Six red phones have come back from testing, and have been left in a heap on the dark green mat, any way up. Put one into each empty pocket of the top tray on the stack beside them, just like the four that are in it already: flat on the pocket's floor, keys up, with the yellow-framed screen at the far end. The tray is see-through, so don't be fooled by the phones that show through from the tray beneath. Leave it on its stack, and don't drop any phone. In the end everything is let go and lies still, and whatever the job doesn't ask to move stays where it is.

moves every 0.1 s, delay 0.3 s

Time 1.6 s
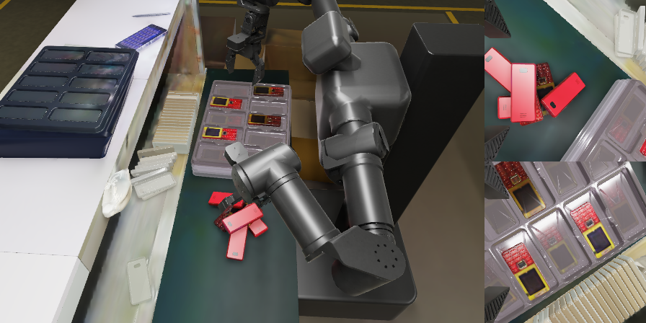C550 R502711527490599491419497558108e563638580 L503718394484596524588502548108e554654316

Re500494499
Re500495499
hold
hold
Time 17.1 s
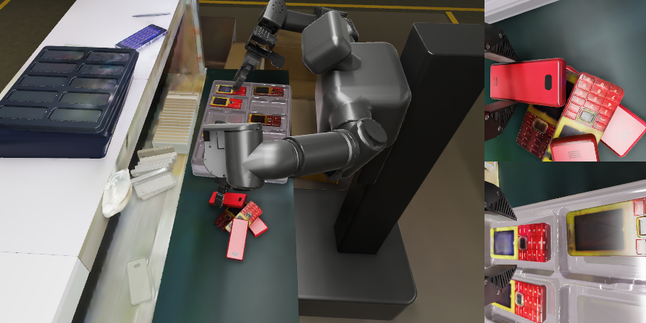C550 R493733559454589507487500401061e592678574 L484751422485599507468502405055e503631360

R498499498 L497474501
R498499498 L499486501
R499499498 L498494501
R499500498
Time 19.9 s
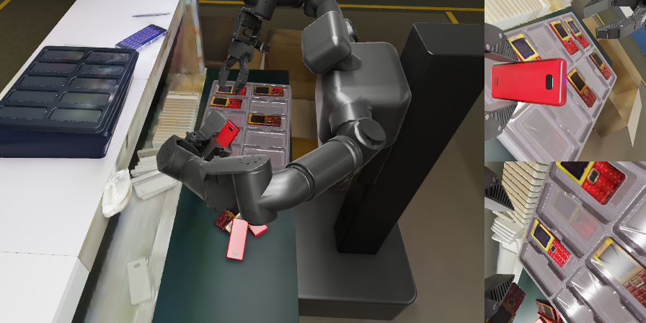C550 R486704504467572439568473431084e571651581 L485713458530557577581527448055e507644348

R498482455489485512500 L502490522507495473490
R500488466492489508500 L503496513503498483490
R501495483496494504500 L500498507501499492490
R501501494 L501502503e500507500
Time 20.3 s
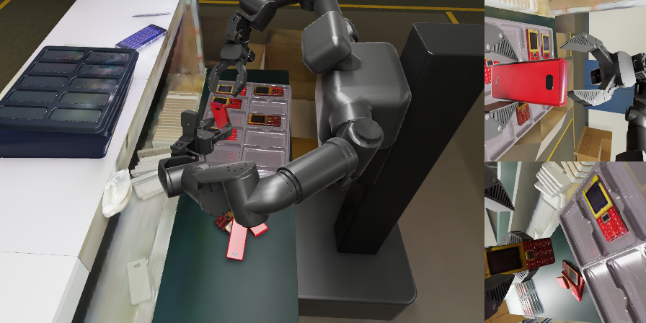C550 R484692482474553419588479458084e566645581 L485705470539526588592487463055e503653353

R500502499 L501503500e501505499
L501502500
hold
hold
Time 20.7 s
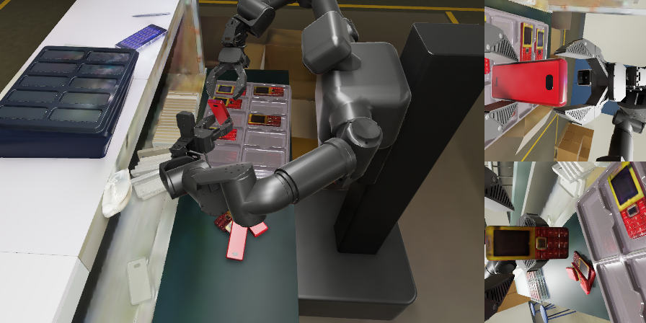C550 R484690477476549416591482464084e564643580 L485704471540522589591482463055e502656354

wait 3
R499503496
R498506492499500500500
R498509488
R498511487499501499500
R498510489
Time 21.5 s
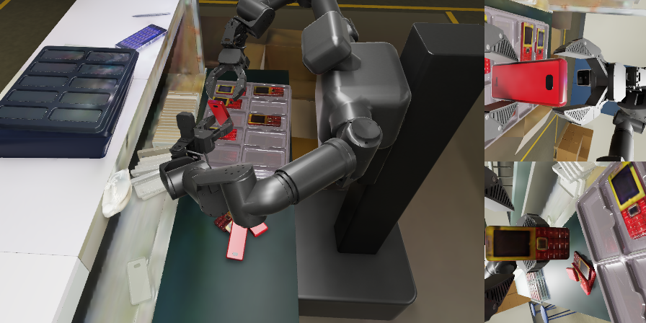C550 R484691475476548416591482463084e562642580 L485705471540522589591481463055e503656354

R499509491
R500505494
R500504497
R500502498
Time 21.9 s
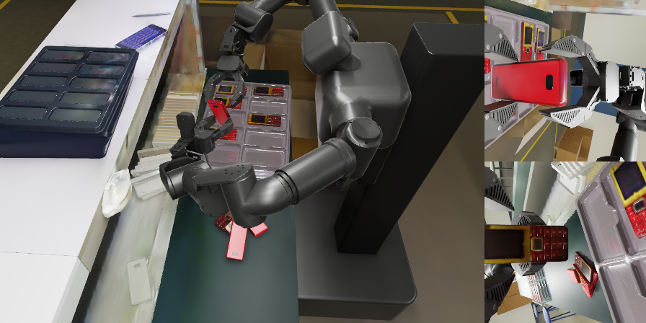C550 R482695470476548416591481463084e558639579 L485705471540522589591481463055e503656354

hold
R500500500500500500481
R500500500500500500481
R500500500500500500460
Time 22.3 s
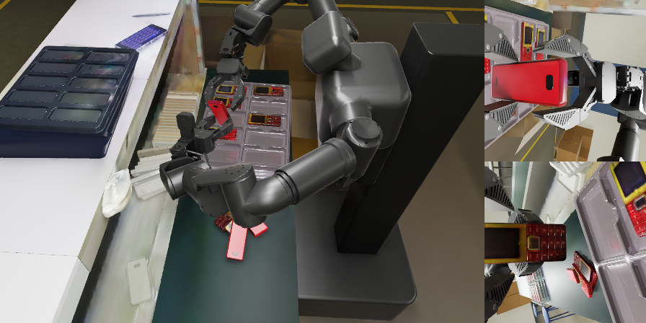C550 R482696470476548416591480463084e557638578 L485705471540522589591481463055e503656354

R499500499500500500467
R499500499500500500477
R500500500500500500484
R500500500499500500484
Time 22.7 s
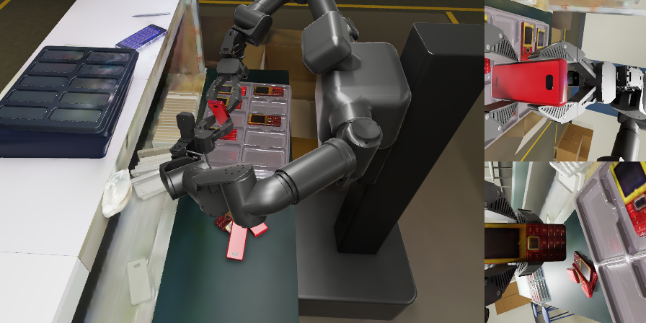C550 R482696470476548416591480463055e557638578 L485705471540522589591481464055e503656354

R500500500500500500484
hold
hold
hold
L500499500500500500530
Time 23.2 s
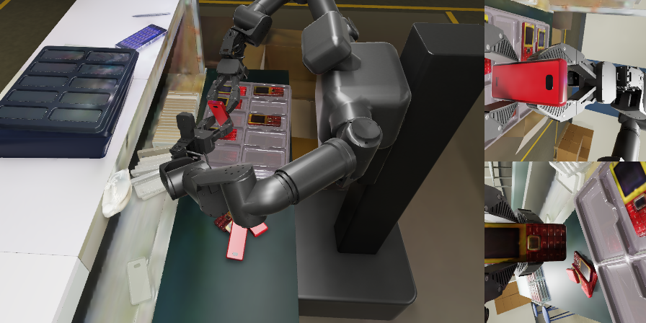C550 R482696470476548416591480463055e557638578 L485705471540523589591481464055e503656354

L500499499500500500530
L499499498500500500525
L498499497500500500511
L494497489
L490495482
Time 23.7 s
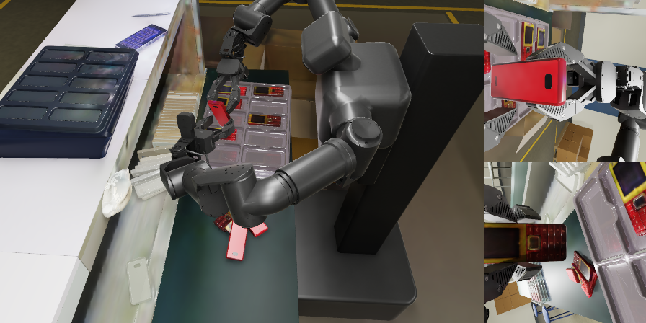C550 R482696470476548416591480463055e557638578 L485705471540522589591481463081e503656354

R504503506502501496490 L488498473498499501500
R508506511504503492490 L491501467496499502500
R517513525508507484490 L498511457490498505491
R524520536512510476490 L505518452486498507490
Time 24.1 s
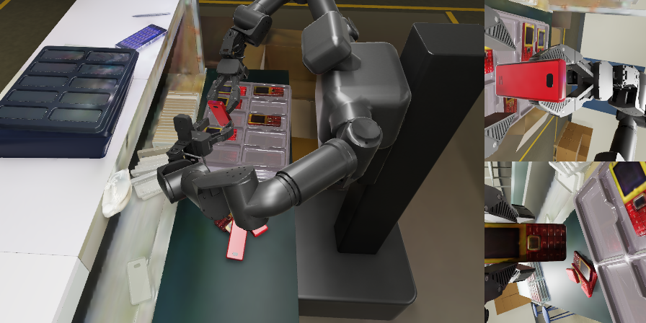C550 R484697471477551417589477461055e558638578 L483704463540524588591481463083e506654349

R529523544516513472490 L508522446483497508492
R531526549519515471490 L510525442481497509500
R533527550520517472490 L511525440480497510500
R533528550521519473490 L511525440481497510500
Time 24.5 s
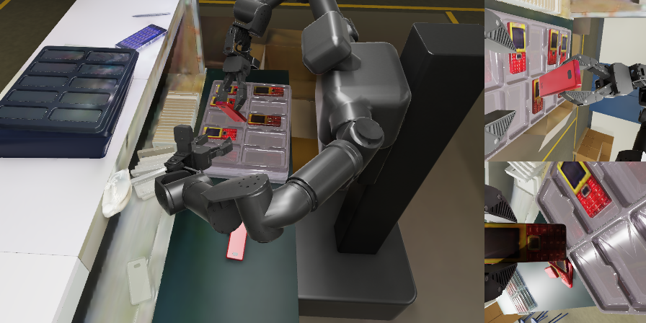C550 R493705484485569429573459445055e559636578 L484711446536542583593484469075e514649339

R534529550522521475490 L511524441481497510500
R534530551523521476490 L512525441481497510500
R536530551524522477490 L512523442482497510500e550519474
R536530552526523479490 L512523442482497509500
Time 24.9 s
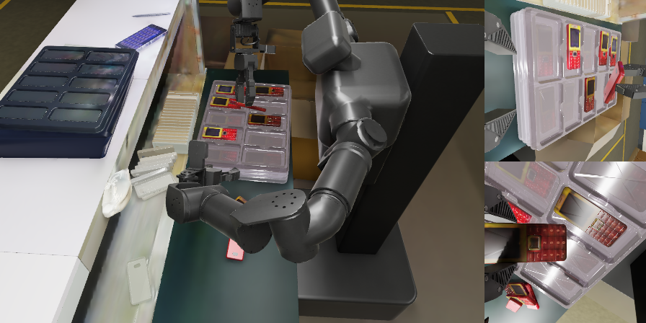C550 R507717504501590456538459417055e557629576 L488722421524569568597490476074e530646326

R534527547524521483490 L512523443482496510500
R532523541522518486490 L512523444483496511500
R522515527514512491490 L513523448484496510500
R514509515508506495490e498495497 L512523449484496509500
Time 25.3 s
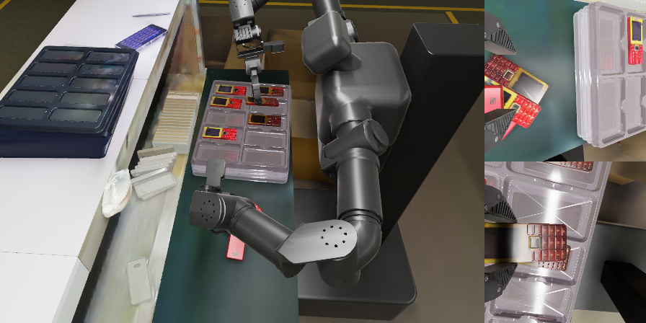C550 R520728523518597485500485401055e554620572 L492733395510588546598499482074e550656317

R507504506503503498490 L510518461488497507500
R504502500 L509514472492498505500
R502501499 L505507486496500502500
L504503496
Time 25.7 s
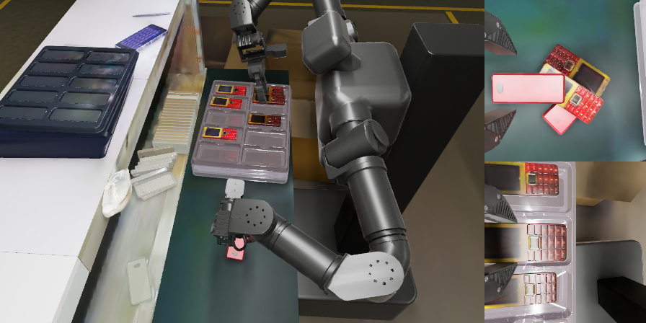C550 R526732531525597497488500401055e553615569 L496743373494597523598510486074e570670316

hold
hold
hold
hold
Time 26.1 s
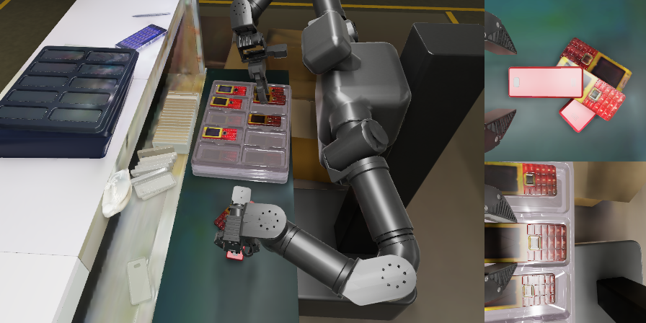C550 R526732531525597497487500401055e553616570 L497744371493597521598510485074e575672317

hold
R501506500 L501506501501499502500
R501511501 L501512502502498505500
R501517501 L502520505503498505500
R500520500 L502524506504499505500
R500518500 L501522505502500502500
R500514500 L501520504
R499509500 L499514503
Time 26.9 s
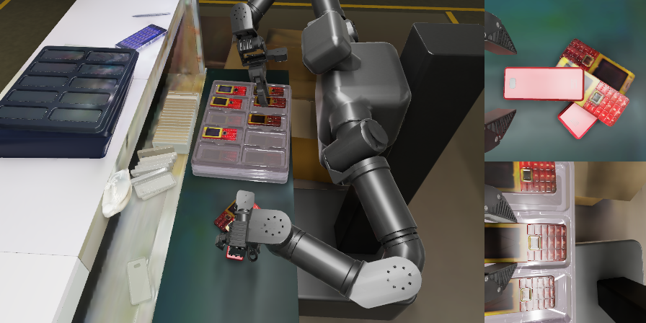C550 R527739531526597497487500401055e552620571 L497752372485596525597519488074e578674317

R499506500499499500490 L499509502
R499503501 L498505501
R499502501 L498503501
hold
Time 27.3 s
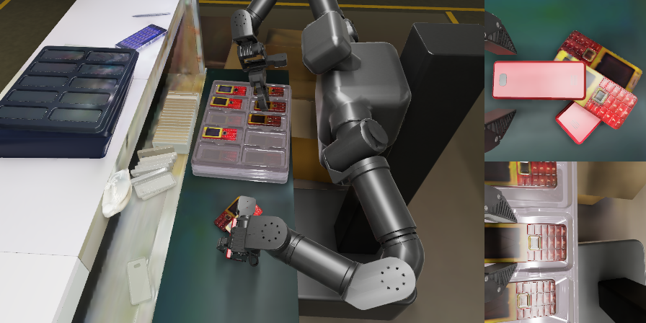C550 R527742531526597496487499401055e550622572 L497756373485596525598518488074e577674317

hold
R499500500500500500514 L499500500500499501491
R499500500500500500506 L499500500500499501491
L500500500500500500465
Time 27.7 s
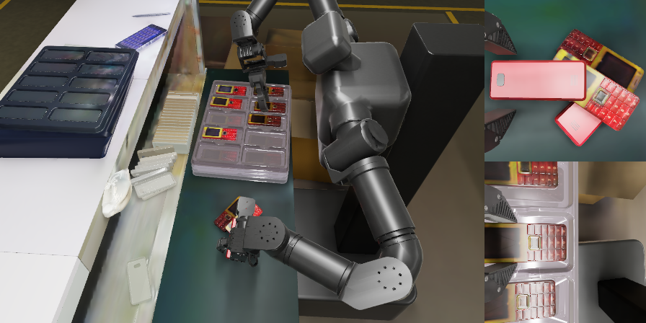C550 R527743531526596496488499401055e550623572 L497757374485596525598518487074e577674317

R499500501 L500501500500500500469
R499491501 L500500500500500500477
R499482501 L500498500500500500483
R499476501 L500488500500500500483
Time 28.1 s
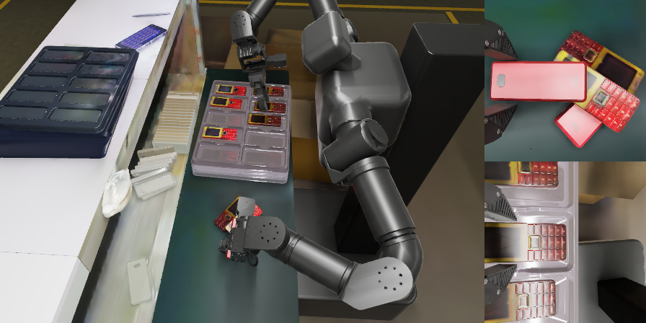C550 R527743531526596496488499401060e550622571 L496757373485596525598519488056e577674317

R500475501 L500478500500500500483
R500482501 L498469500
R500490501 L499465500
R502496500 L498467500
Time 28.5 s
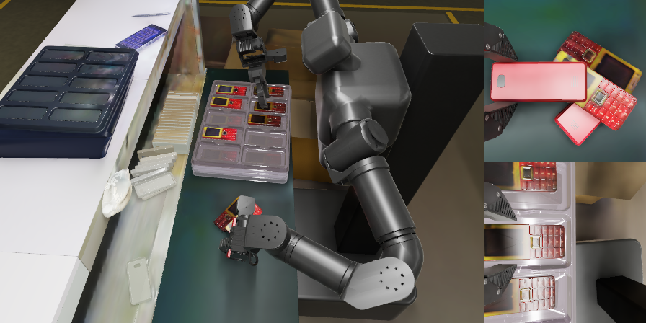C550 R527735531526596495487499401060e552619571 L497753373485596525598518488056e578674317

R502498500 L497471500
R502499500 L497482500
L497492500
L499498500
